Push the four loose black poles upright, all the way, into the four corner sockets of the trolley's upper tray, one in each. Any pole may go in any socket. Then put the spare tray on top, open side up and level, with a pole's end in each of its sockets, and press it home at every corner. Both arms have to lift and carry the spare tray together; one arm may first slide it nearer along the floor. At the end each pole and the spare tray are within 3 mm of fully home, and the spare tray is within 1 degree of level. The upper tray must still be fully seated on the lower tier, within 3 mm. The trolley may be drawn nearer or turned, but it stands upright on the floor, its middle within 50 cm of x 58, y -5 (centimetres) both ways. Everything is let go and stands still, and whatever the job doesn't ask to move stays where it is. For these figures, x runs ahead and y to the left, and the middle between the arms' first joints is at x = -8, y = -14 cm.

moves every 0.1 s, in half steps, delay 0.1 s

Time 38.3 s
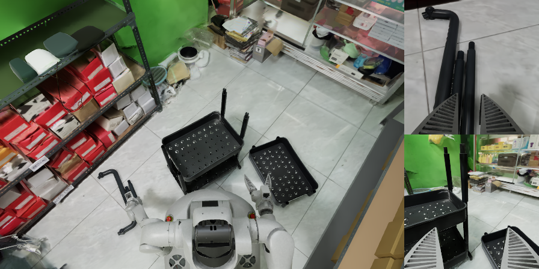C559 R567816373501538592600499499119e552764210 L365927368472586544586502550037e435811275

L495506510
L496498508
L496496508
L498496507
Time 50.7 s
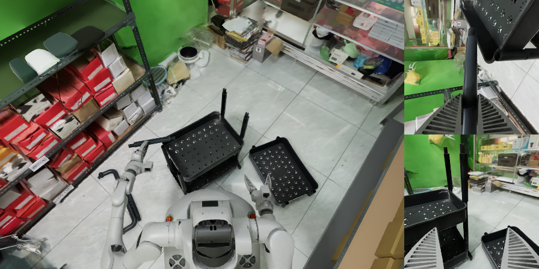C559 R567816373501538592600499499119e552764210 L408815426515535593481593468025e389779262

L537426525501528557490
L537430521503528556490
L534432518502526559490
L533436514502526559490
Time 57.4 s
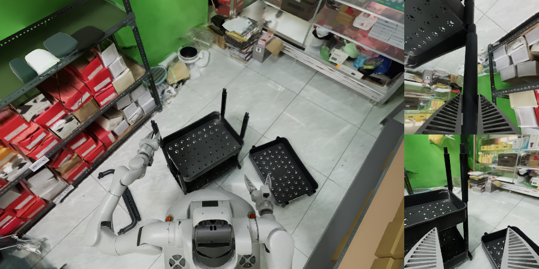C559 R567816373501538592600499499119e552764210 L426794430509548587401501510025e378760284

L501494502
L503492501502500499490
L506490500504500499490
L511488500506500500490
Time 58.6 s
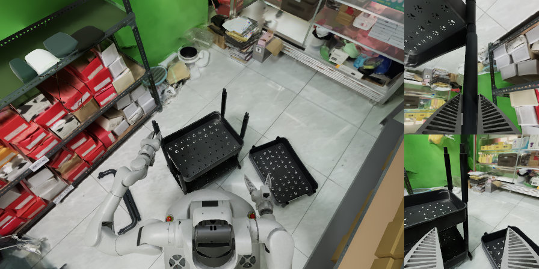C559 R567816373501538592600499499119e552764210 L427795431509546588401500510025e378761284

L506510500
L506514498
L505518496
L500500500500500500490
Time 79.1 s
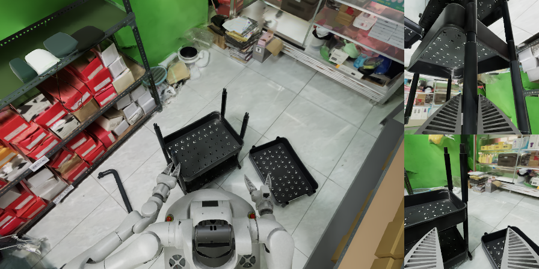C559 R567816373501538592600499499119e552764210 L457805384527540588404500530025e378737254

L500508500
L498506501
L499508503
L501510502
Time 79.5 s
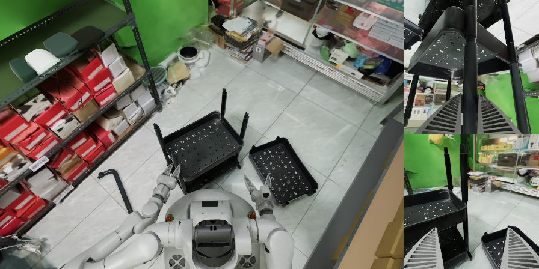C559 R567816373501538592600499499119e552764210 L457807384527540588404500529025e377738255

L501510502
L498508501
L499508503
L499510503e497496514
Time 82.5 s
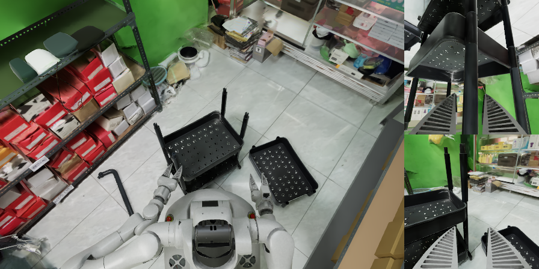C559 R567816373501538592600499499054e552764210 L457812382527539588404499529046e377739258

L543500436501492474500
R497504510501492496500 L586492480498496465500
R494508519501484491500 L619490523496502459500
R492516543501474485500 L636472564497518467500
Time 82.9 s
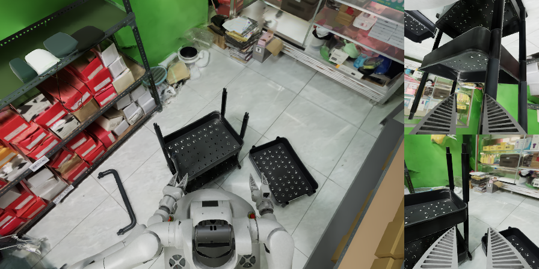C559 R567816374499538592600497503054e554767212 L469815373531537588405520525046e378744257

R491520563501466480500 L627464586497528480500e501564608
R490522603503464486500 L625460587494540496500e505550592
R492526632506468494500 L627458588491550503500e510552609
R497520652504476501500 L613454576490560514500e509526631
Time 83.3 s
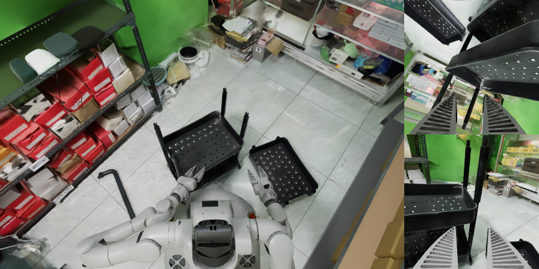C559 R565822387482539590596487525054e569785225 L492815382550540577414535538046e378755278

R502516652503484508500 L600454564488568521500e515518654
R502508654500488511500 L574456546486572533500e523502670
R496508654498490511500 L553460530485574541500e537490691
R492502637497492510500 L531466516485568546500e546474694
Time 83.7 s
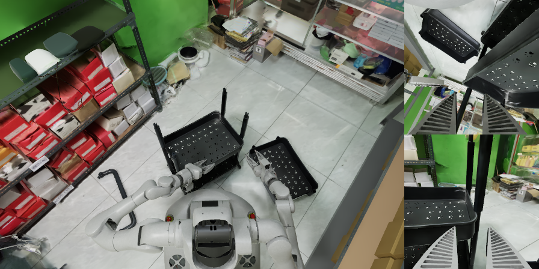C559 R565828416470538587593493535054e581804256 L506815389566553554426532559046e380759297

R490498619497496510500 L514472510486560550500e555454693
R486494590498498505500 L501478508493546545500e553440664
R483492572 L491482516500532540500e546432628
R487494547 L488480526505516526500e530442576
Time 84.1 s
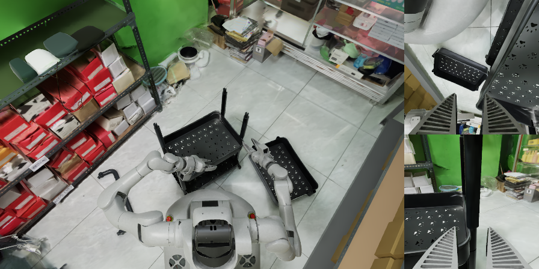C559 R562829436465538586592499538054e583808280 L508817387562574527440523577046e387755322

R492496531 L494486524505504513500
R497500514 L496496512
R500500506 L500498506
R501502502
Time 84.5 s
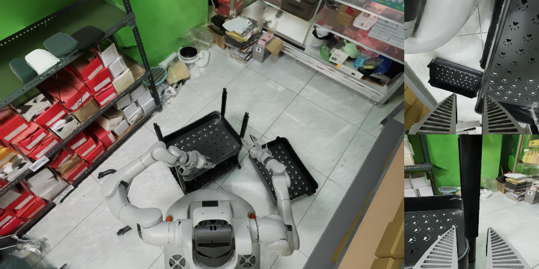C559 R560828441465538586592499538054e583809285 L507815390556579525442516580046e390749332

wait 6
L504500499e501498504
L513502495498504501500e507492512
L526504495496508501500e515482524
L537504495496508501500e521470535
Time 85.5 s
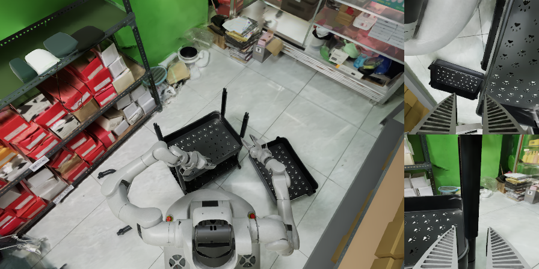C559 R561828441465538586592499538054e583809286 L508817388556580523443517581046e392747334

L540504498499510503500e526458542
L536506500498510507500e531446544
L525510506500510511500e536436547
L514514510500510513500e539428543
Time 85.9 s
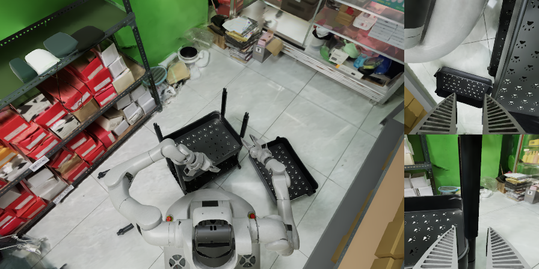C559 R561828441465538586592499538054e583809286 L514822385553583515448518584046e397739342

L499518520503508514500e538422535
L481520530504504518500e538420529
L465518538507502519500e536420523
L454514544507500519500e533422516
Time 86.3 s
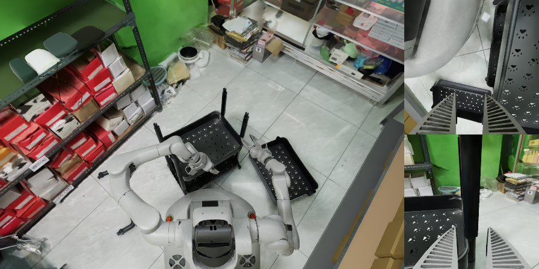C559 R561828441465538586592499538054e583809286 L511830385543590511450513586046e405726349

L447508549509498518500e529428509
L449502548508498516500e524440502
L459498540506498511500e517454500
L476494528506498504500e508472497
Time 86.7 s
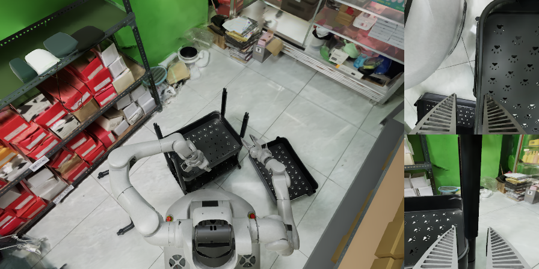C559 R561828441465538586592499538054e583809286 L500835392530594514448504585046e410714351

L493492517e501486497
L502494506
hold
hold
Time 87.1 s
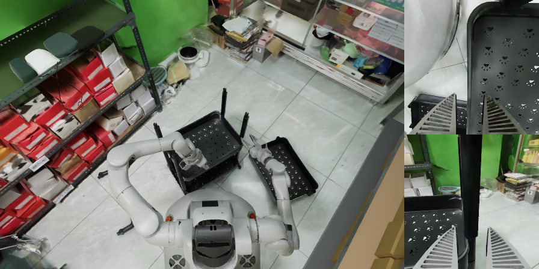C559 R561828441465538586592499538054e583809286 L498834394529594516447502585046e411711350

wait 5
R495502510 L498510501
R488504521 L497518499
R484504533501500502495 L498534494498500501495
R481502541503500501495 L498542494498500501495
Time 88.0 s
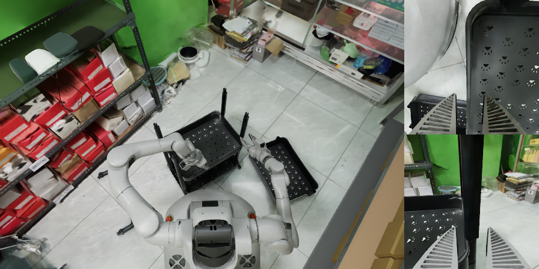C559 R559830445465539585592499538053e582809289 L497837395529594516448501585046e411713351

R481498543503500501495 L499548496498500501495
R482496538503500501495 L501548497500500500495
R487494530502500499495 L503540497500500500495
R490494520502500499495 L501532497498500501495
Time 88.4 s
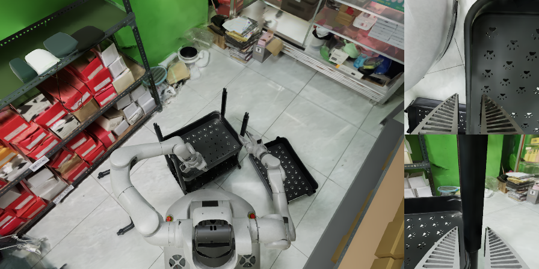C559 R555831451465539585592499538046e580809294 L497844394529594516448501585038e412716352

R495494510503500501495 L500520500500500500495
R497498503501500502495 L499514498500500500495
R499496503500500500495 L501508497500500500495
R498496501500500500495 L500504500500500500495
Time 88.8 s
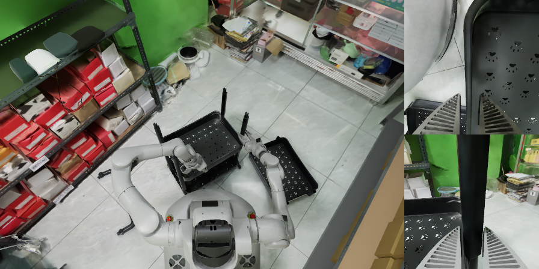C559 R555830453465538586592499538039e579809296 L497848394529594516448501585031e412719353

R498498501500498500495 L500502500500500500495
R497498499501498502495 L500502500500500500495
R497496499501500502495 L500502500498500501495
R497498499501500502495 L499502498498500501495
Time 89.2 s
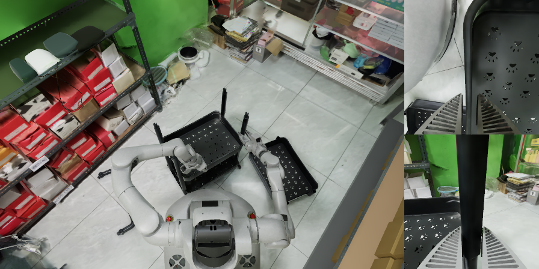C559 R555830453465538586592498538035e579809296 L497848394529594516448501585024e412719353

R497498499500500500507
hold
hold
hold
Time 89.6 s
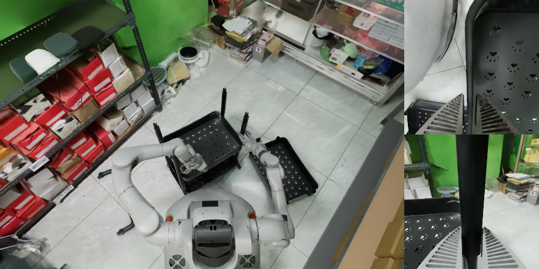C559 R555830453465538586592499538035e579809296 L497848394529594516448502586020e412719353

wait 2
R498498501 L499500503
L497500503
R490498502 L489498504
R482498502500498500500 L481498505499502503500
R467498503500496500500 L465498508
R458496507500494500500 L457498509497500503500
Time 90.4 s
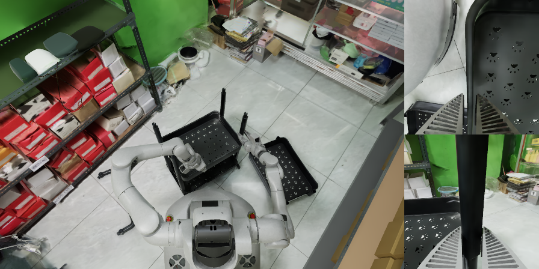C559 R553830453465538585592499539035e578809297 L495848394528595514449502586020e412718352

R443498508501494502500 L440498511496500506500
R435498509502494499500 L432496512496502508500
R431496508502494499500 L426496514496500508500
R431494508500494500500 L428496513496500506500
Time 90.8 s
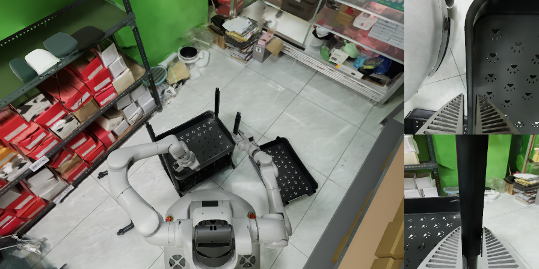C559 R541830454461538584590499543035e576809299 L483848395525596511450503586020e409716350

R433496509500494500500 L428496513498500505500
R431496510 L426494512498500507500
R433496509500496500500 L428494511496500508500
R431496508501494502500 L428494511496500508500
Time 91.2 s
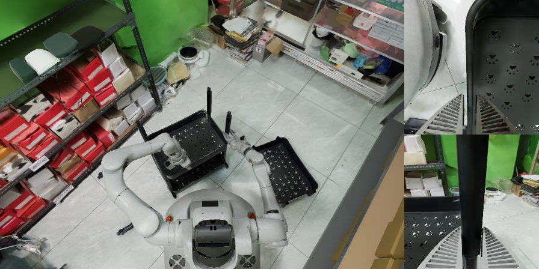C559 R528830455458538582589499546035e571809301 L469848397520598509450503587020e405714347

R432496507501494502500 L428494513496500508500
R431494508502494499500 L428494511496500508500
R431496508 L429494511498500505500
R432496507500496500500 L429494511498498505500
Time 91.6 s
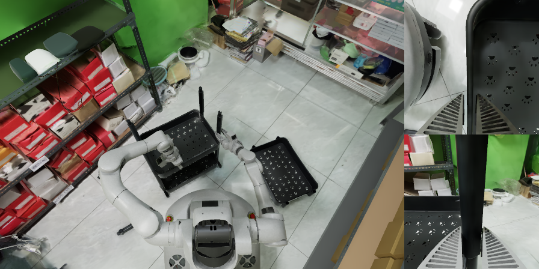C559 R514830456455538581587499549035e566809304 L455848399515599505450503587020e403712345

R432496507500494500500 L430494512498498505500
R432496507 L430494512498500507500
R432496505500496500500 L431494510498500507500
R429494504501496502500 L434492511499500504500
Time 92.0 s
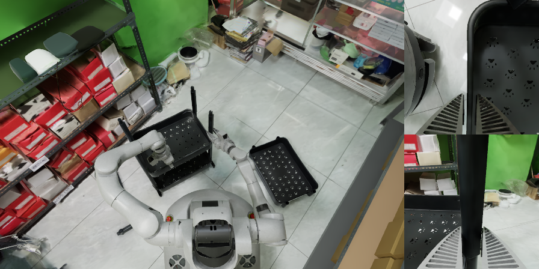C559 R499831456452538579585499552035e560808307 L439847400509600503450502586020e400710342

R430494506502496499500 L434492511499500504500
R429494504502496499500 L432492512499500504500
R429494504501494502500 L431494510500500506500
R431496504 L431494510500500506500
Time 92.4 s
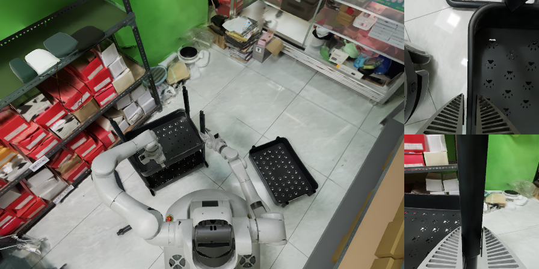C559 R487831457450538578584499554034e554807309 L427847401506600502450501587020e399709341

R430494502502496499500 L433494509498500505500
R428494500502496499500 L433492509499500504500
R432494501500496500500 L436494510500502506500
R441494502 L446494509
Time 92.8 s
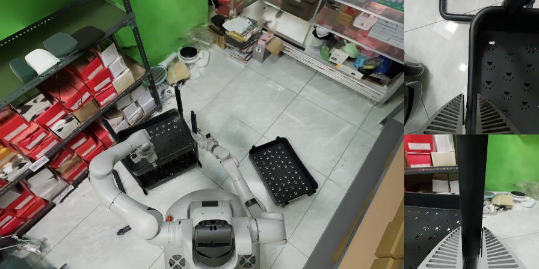C559 R474831456448538576582499557034e549806312 L413847402501600501450500587020e398708339

R456494501502496499500 L458494507501500504500
R464496500 L466494506
R468496501 L472496504501502502500
R470496500 L474498503
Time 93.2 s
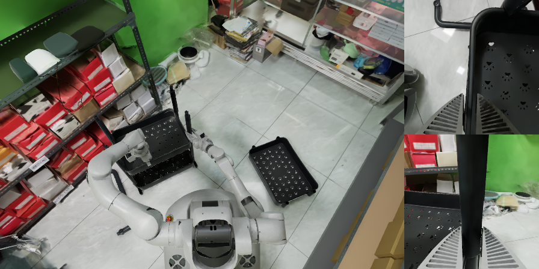C559 R466831456447538575581499558034e545804313 L405846403499600501450499587020e397708338

R477496500 L480498503501500502500
R485496501 L488498502
R487496500 L490498502
R485498501500498500500 L485498501
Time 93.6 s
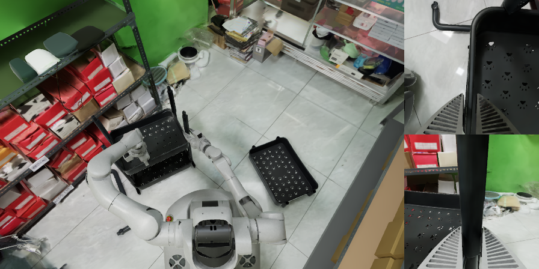C559 R463831456447538575581499558034e543803314 L402846403498600501450498587020e397708338

R484500502 L485498501e505492502
R485500501 L487498500501502502500e508490504
R487500498 L496492508
R491504499 L502494506
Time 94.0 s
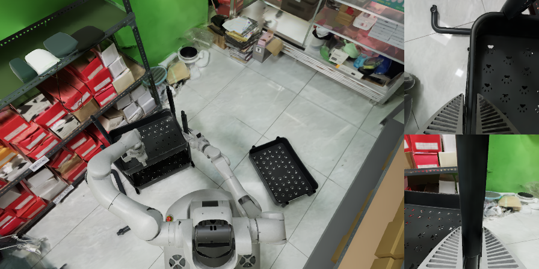C559 R461831456446538575581499558034e542803314 L398846403496600501450497587020e397707338

R496506499 L505498502
R496506499 L504500501
R497506497
R497506497
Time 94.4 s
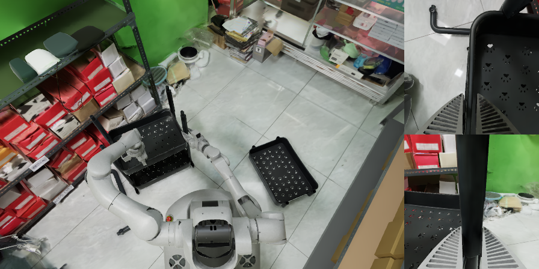C559 R461831457446538575581499559033e542803314 L398846404496600501451497587020e397707338

R497506497
R497506497
R497506497
R497506497
R497506497
R497506497500498500516 L500498500500500500528
R497506497500498500516 L500498500500500500528
R513504483499498498510 L500490500500500500517
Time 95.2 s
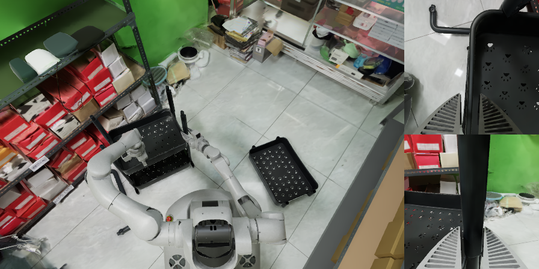C559 R460831456446538575581499559043e542803314 L399846404497600502451497587037e397706338

R527502469 L500482500
R551510448499496498500 L499464498
R571518432497494497500 L497452499
R605536430492496496500 L494446502
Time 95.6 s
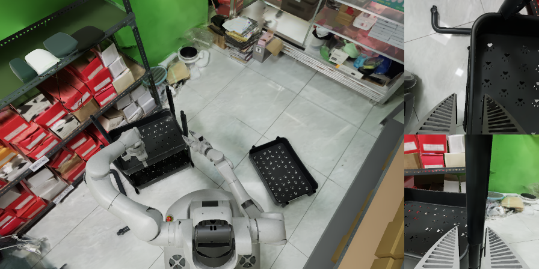C559 R465831449443538573579499562048e548806308 L400841403497600501451498587046e397704337

R622550431489496493500 L495446504
R633564439484498491500 L494456502e511468494
R635570449482500492500 L494466502e514472497
R634572460481502490500 L500476511
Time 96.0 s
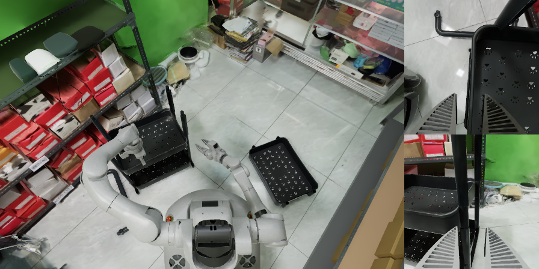C559 R488839436443545568577501564048e562810299 L399833402497600500451498587046e397699334

R634574464479504488500 L499488509
R636572470478506487500
R637572472478506487500
R637570472478506487500
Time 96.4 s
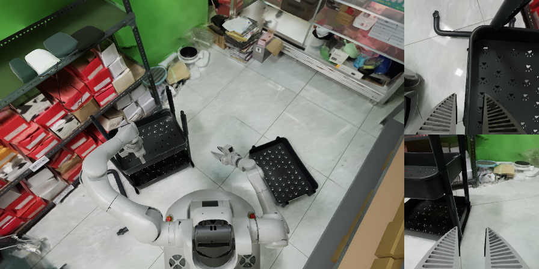C559 R513853430449559562579504561048e574810296 L399831404497600501451497587046e398697334

R638570471477508485500 Le511492507
R638568471477510485500 Le513490508
R640566471477510485500 L499494509
R642564470479510484500
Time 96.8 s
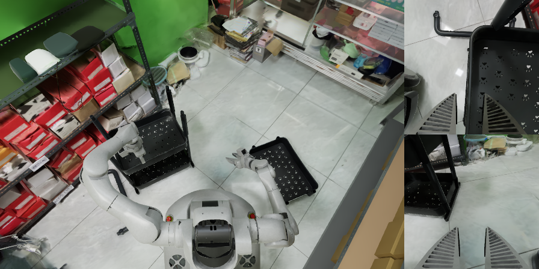C559 R543869423459574554583505556048e585807296 L399831404497600501451497587046e400696335

R641560473481510483500
R640560471482512485500
R644560469482514485500
R645560467484514485500
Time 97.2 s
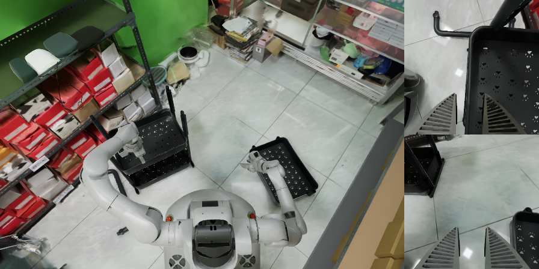C559 R565880417469583547586504550048e592804297 L399831404496600501451497587046e400695335

R643562466486514484500
R637566468489514487500 Le511494507
R631572468490514489500 Le511494507
R605576473493512492500 L501496504
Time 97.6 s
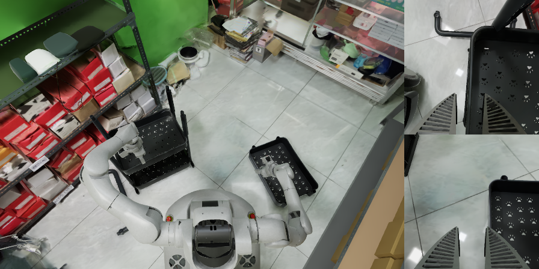C559 R595896409482590540591500541048e597801297 L399831404496600501451497587046e401695335

R580574480495510493500
R543566491499504496500
R520558497
R506538504
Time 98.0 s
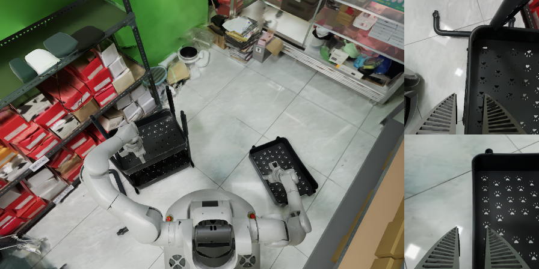C559 R605909405486592538593499537048e596802298 L399831404497600502451497587046e401694335

R502524506504502499500
R503508508
R503502503
R507500502
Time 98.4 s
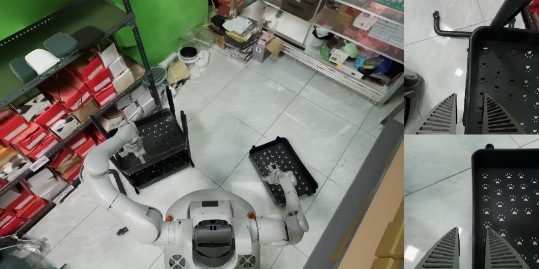C559 R605913406487591539593498537048e594803299 L399831404496600501451497587046e401694335

R505498502
R505498502
R506498504
R506498504
R503498503
R501496504
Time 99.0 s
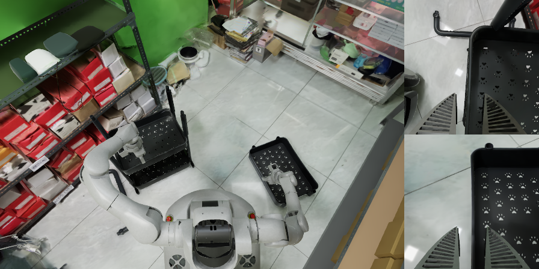C559 R605914406487591539593498536048e594803299 L399831404497600501451497587046e401694335

hold
hold
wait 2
R503520501
R505540502
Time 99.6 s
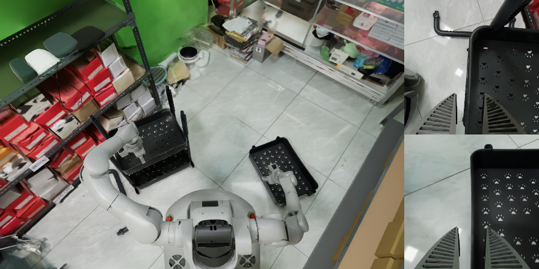C559 R606914406487591540593497536048e593803300 L399831404497600501451497587046e401694335

R499550503
R498546505
R495546504
R495546504
